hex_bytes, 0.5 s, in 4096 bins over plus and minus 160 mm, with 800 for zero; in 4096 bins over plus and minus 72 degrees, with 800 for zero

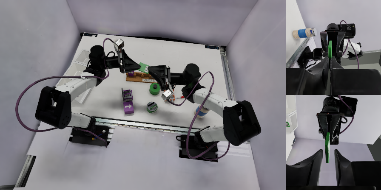R 47 594 444, -100 -3 1, 2 -98 -18, 22. L -10 591 471, 99 0 16, 3 -98 -17, 5. Camera 891, 2 88 47, 100 -2 0

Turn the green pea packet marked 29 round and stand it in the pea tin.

7F77FC800800800800C65800800800800800800FFF
